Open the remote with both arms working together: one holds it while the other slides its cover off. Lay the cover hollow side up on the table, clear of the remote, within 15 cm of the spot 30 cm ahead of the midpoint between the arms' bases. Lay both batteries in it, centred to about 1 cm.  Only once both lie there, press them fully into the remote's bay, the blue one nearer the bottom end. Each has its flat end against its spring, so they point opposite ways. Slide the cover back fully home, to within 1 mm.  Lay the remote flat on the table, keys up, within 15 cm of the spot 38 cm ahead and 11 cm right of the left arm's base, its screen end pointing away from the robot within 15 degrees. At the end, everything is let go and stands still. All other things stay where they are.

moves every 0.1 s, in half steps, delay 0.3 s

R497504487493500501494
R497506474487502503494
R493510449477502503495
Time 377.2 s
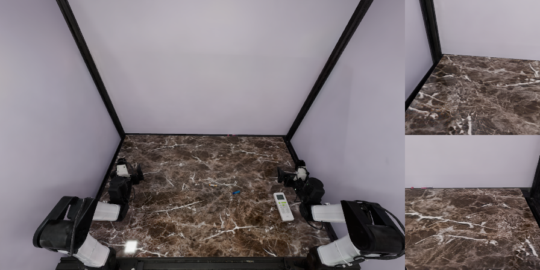C546 R616691371495518598600504504094 L414691373484518597599498516095

R491508433470504503500
R487520416458504505500
R485538403447504503500
R484562388434504503500
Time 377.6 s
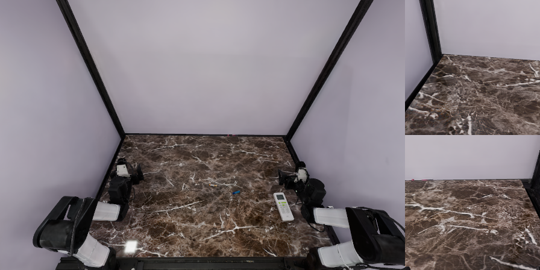C546 R616691367495524597600504504089 L414691373484518597599498516095

R484578376426506502500
R482582364419504500500
R485572357416504497500
R487556357421502493500
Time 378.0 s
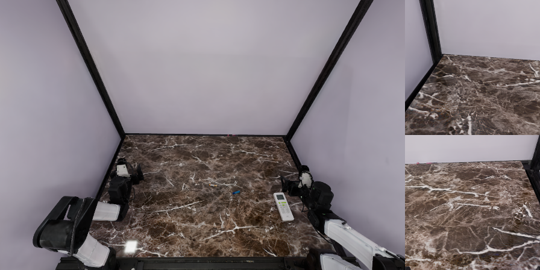C546 R613691352495543590600506503089 L414691373484518597599498516095

R489548356423500489500
R493544371432498487500
R497534386442496487500
R504518424461500490500
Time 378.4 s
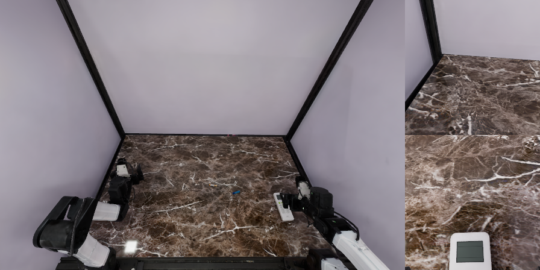C546 R609700333494571570600505502089 L414691373484518597599498516095

R507500457478502492500
R506490482491504495500
R505482496
R502478503
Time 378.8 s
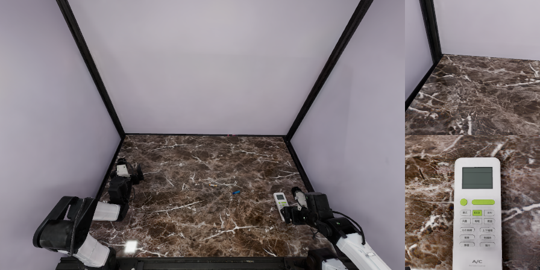C546 R608706320496586552600502505089 L414691373484518597599498516095

R502476506
R502478509
R502488506
hold
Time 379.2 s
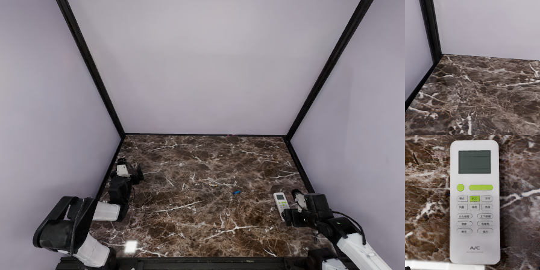C546 R609706318497587548600501504089 L414691373484518597599498516095

hold
hold
hold
hold
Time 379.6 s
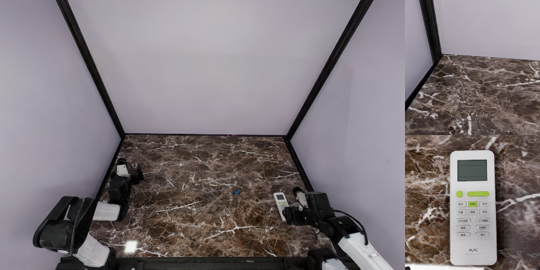C546 R609703319499587550600500503089 L414691373484518597599498516095

R499522521
R498542542501498502500
R497546548
R497558551
R497554548506494501500
R495550549508494501500
R496542541507494502500
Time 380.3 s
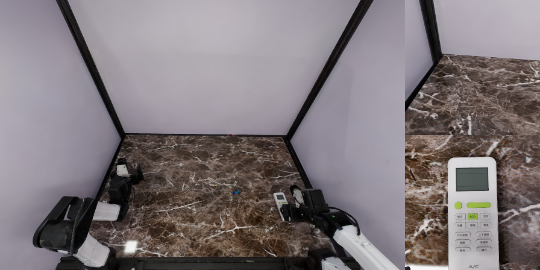C546 R609707323499588548600500502089 L414691373484518597599498516095

R497538532507496502500
R498534524505496503500
R498536514505496503500
R499536508
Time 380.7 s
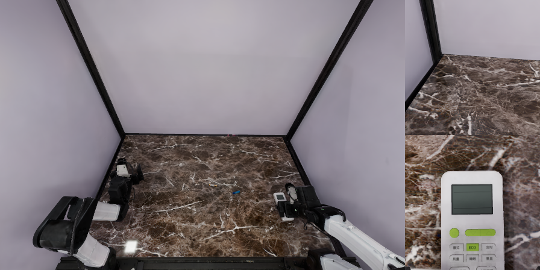C546 R608714329500588548600498503089 L414691373484518597599498516095

R498534504
R498528501
R498530501
R499532498
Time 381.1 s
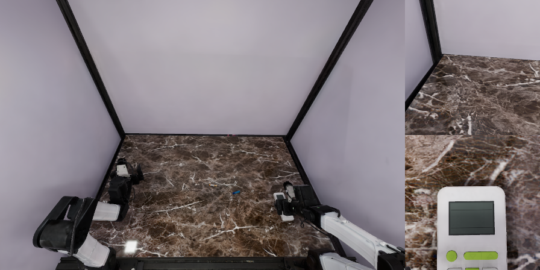C546 R608717333500587550600498503089 L414691373484518597599498516095

R499532496
R499528493
R500522490
R501520489
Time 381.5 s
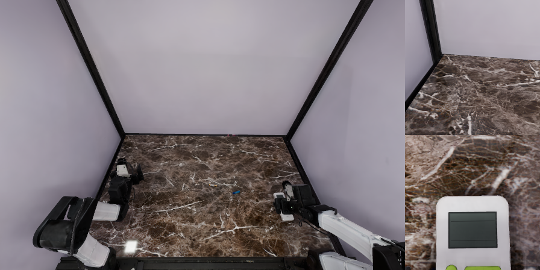C546 R608718335500586551600499503089 L414691373484518597599498516095

R502522486
R500522484497496502500
R500520487496496501500
R498510494
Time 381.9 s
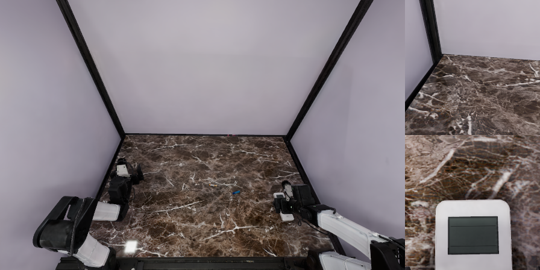C546 R608719336500586552600499503089 L414691373484518597599498516095

R499504498
R499504496
R501504494
R501504494
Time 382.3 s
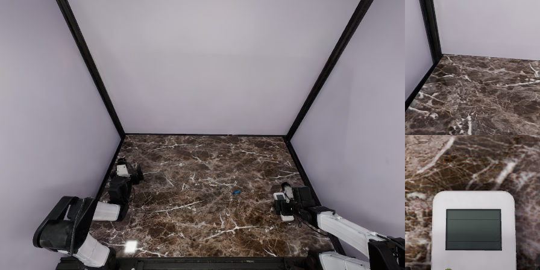C546 R608721334498586551600500504089 L414691373484518597599498516095

R501504494
R501504494
R501504494
R501504494
R501504494
R502504496
R502504496497502500460
R502504496498500501460
R501504494498500501471
R501504494496500501491
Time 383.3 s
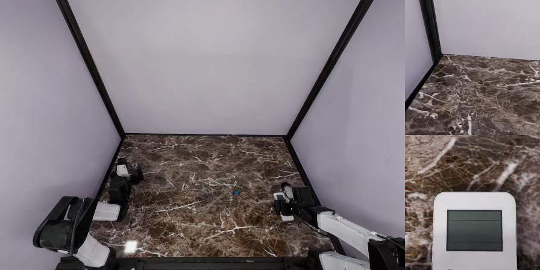C546 R608721335498586551600500505075 L414691373484519597599498516095

R502492493497500500492 L521496491499512508500
R502480493497500500492 L540492484499526518500
R495458494499502506490 L578486467503550536500
R486438495503502510490 L609470455508570549500
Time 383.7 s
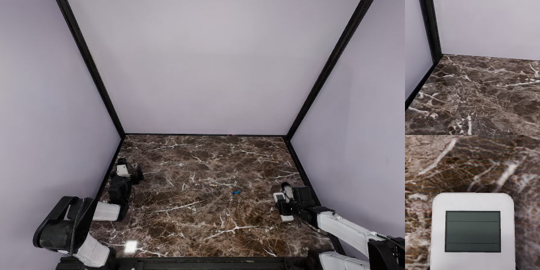C546 R608721335498586551600500505054 L415691373485519597599498516095

R456414502511502530490 L645460445519590564500
R425394515523504548490 L664454437530604573500
R382382521530502578490 L677458430540612578500
R348382520532498599490 L679462423552616579500
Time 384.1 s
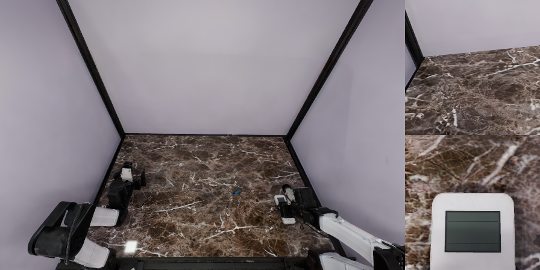C546 R608719330497588547600501505054 L424691368502519598599511496095

R325384513523490617490 L680462418564616575500
R314390506515482626490 L679460413574616569500
R310390501503472624490 L674454414586616557500
R309378502499462622490 L671448420595616547500
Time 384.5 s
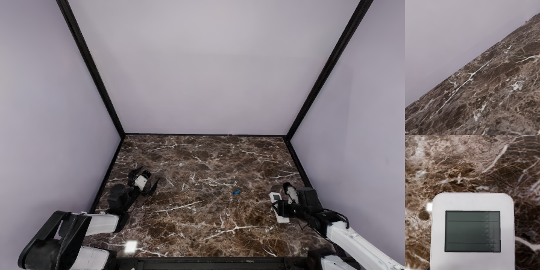C546 R594708329472579555595531504054 L448687359546513588576545454095

R308364505494450616490 L664444420603616534500
R313358501491442611490 L658444417608616525500
R315350495486430602490 L641450417604610513500
R314330493488422598490 L625458420598602502500
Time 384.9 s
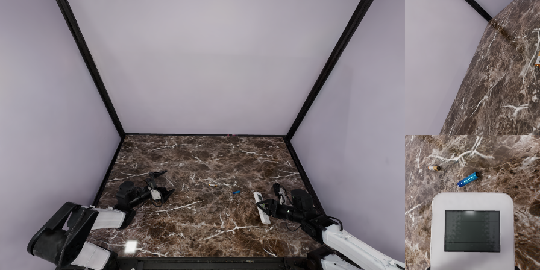C546 R567701326428554543562578507054 L477683347588507548523581446095

R321314498494416586490 L595474430577584498500
R334316493496414576490 L574486442560570496500
R371340481500422558490 L540494461538544496500
R402370472500430543490 L518498478522526498500
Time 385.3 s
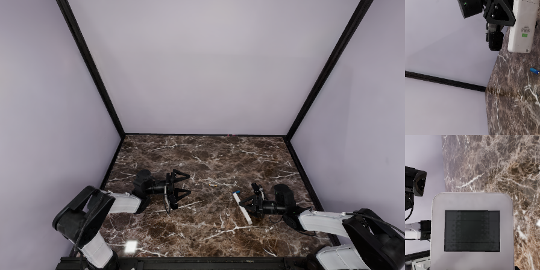C546 R542695325404527509527596496054 L498676337600499499501599484095

R443402473505452529490 L506504488508514501500
R468424479509468521490 L503500495504508502500
R485440484512482516490
R488446491514488515490 L504498502
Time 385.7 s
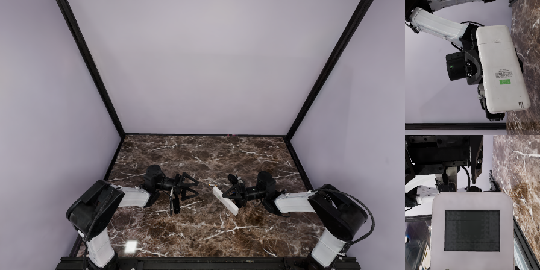C546 R525682324403506478508599493054 L503675332598498482502600500095

R486450495517490515490 L504496502
R488450497517492515490
R489456499517494512490
R492470499512496509490
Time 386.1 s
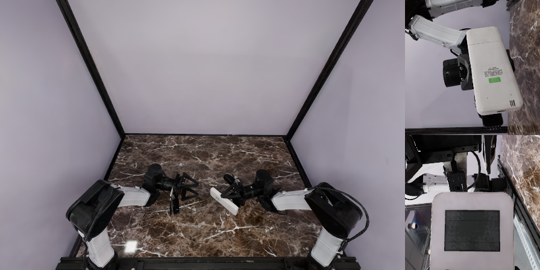C546 R525680323404504474507599491054 L503675332598499480501600501095

R497484500507498505490
R500490500
R501496502
hold
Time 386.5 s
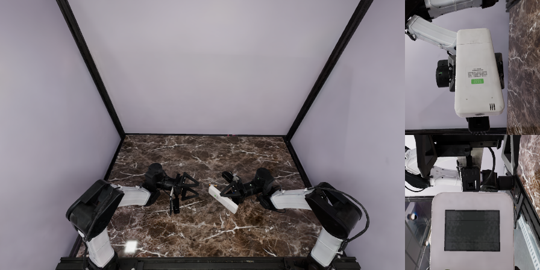C546 R523675322404501471502600498054 L503675332598499480501600500095

hold
hold
L526498497
L546498494499500498500
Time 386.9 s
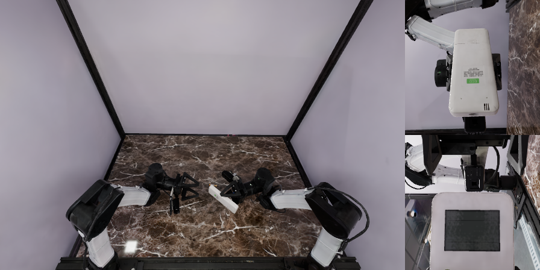C546 R523674322405500470501600499054 L503675332598499480501600500095

L559498492
L556506500494496499500
L539506510494490499500
L530504515494490499500
L525502516496490501500
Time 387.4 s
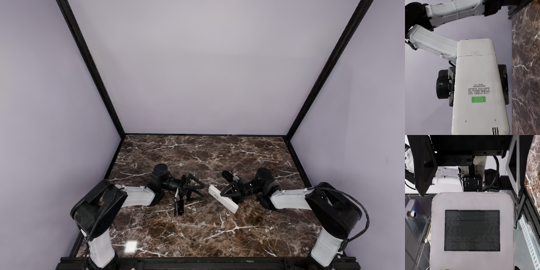C546 R523674322405500470501600499054 L510674328597499475502600501095

L525500513497490500500
L524502512496490501500
L521508511494492502500
L520510512494492502500
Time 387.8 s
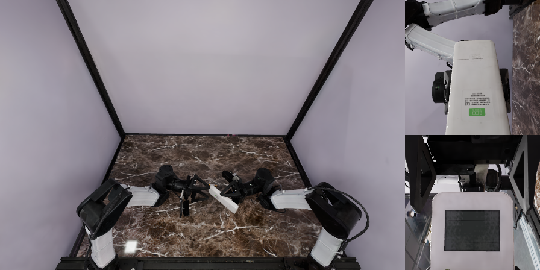C546 R523674322405500470501600499054 L515674328597498475502600501095

L521508514494492502500
L515510513492492503500
L511510511492492503500
L505510513492492503500
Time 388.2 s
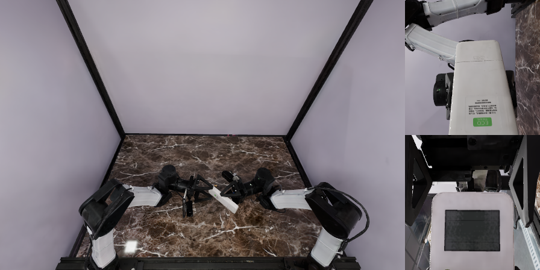C546 R523674322405500470501600499054 L518673328597498476503600502095

L504512515492492503500
L503510513492494503500
L504510512492494503500
L503508510494494502500
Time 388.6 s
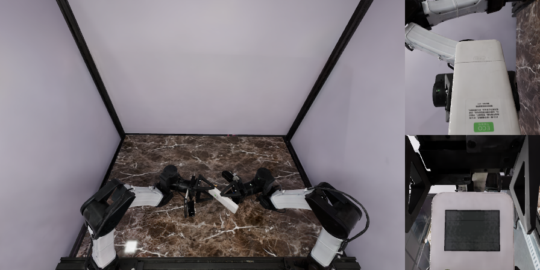C546 R523674322405500470501600499054 L519673328597498476503600502095

L502506509496496501500
L501502504
hold
L498496501
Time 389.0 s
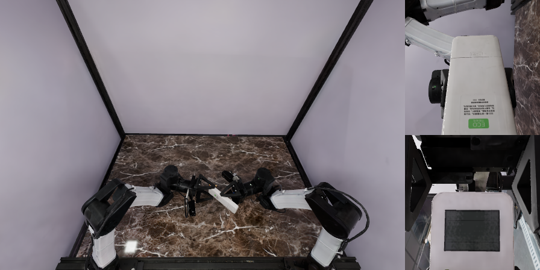C546 R523674322405500470501600499054 L519674329598499478501600499095

L499494498
L499496498
L499496498
L499496498
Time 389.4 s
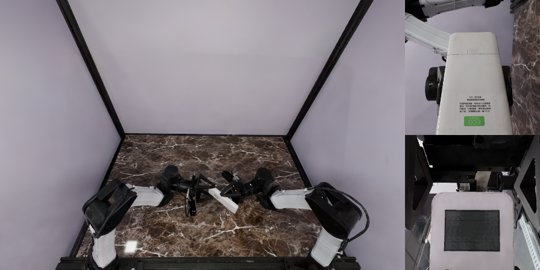C546 R523674322405501470501600499054 L520675329598499479501600497095

L499496498
hold
hold
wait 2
L499500498500500500460
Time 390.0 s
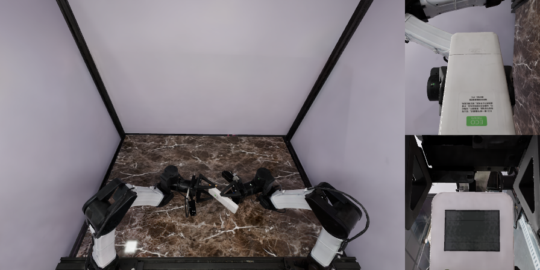C546 R523674322405501470501600499054 L520675329598498479501600498095

L500500497500500500460
L499500498500500500464
L499500498500500500489
L499500498500500500491
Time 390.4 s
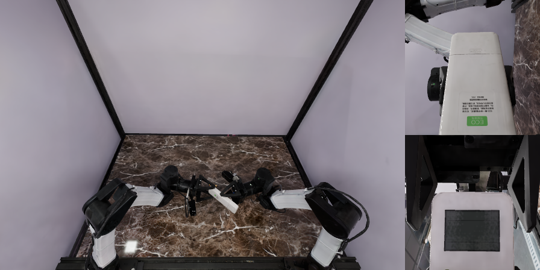C546 R523674322405501470501600499054 L520675329598498479501600498069

L499500498500500500491
R499500498500500500535 L499500498500500500491
R499500498500500500535
R507500502500500500527
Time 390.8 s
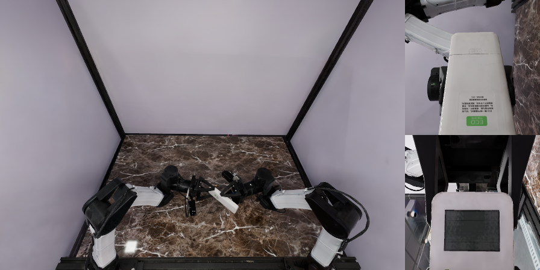C546 R523674322405500470501600499054 L520675329598498479501600498055

R515500503
R529500508 L477504516500488500490
R539500510500502500500 L455506533503476500490
R544502511500512500500 L420510560503458500490
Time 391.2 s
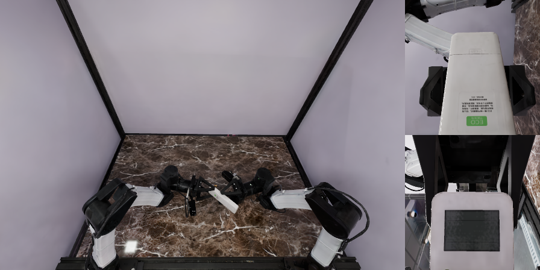C546 R523674322405500470501600499088 L520675329598498479501600498055

R542508508499520498500 L393500587506442498490
R529514505499534498500 L393486591512440496490
R517514515500550500500 L408484580515446496490
R504514522500564500500 L445482553515464496490
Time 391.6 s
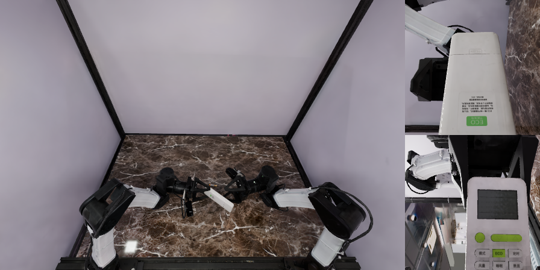C546 R528673325403500474500600499088 L513679333599501489499600494055

R495514529501574502500 L472484529512478496490
R489510531502576503500 L488482514510490497490
R491510537502578503500 L493482508510494497490
R496510544502576503500 L494484505509496498490
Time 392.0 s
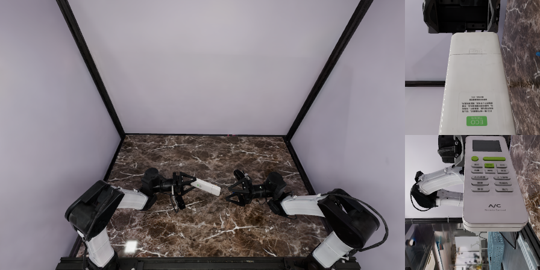C546 R531674327400501495502600497088 L500680344599501513500600496055

R502508544502572503500 L494484505509496498490
R507504538502562503500 L495486504508496497490
R513502533502552503500 L495490504506496498490
R516500523502538503500 L497496502
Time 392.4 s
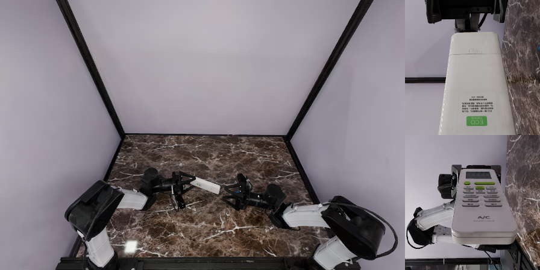C546 R527676329403502525502600498088 L500679345599500515500600498055

R515498516502524503500
R513498507502514503500
R510498500502508503500
R509500495502506503500
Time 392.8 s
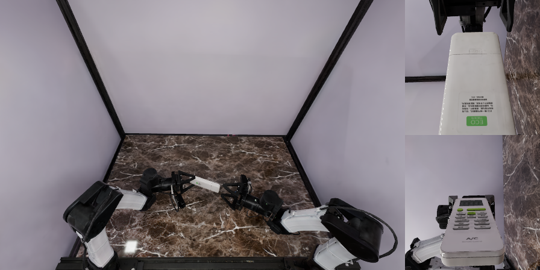C546 R527677333411503545502600498088 L499677345599499516501600501055

R508498494502504503500
R505498493
R503496495
R500496497
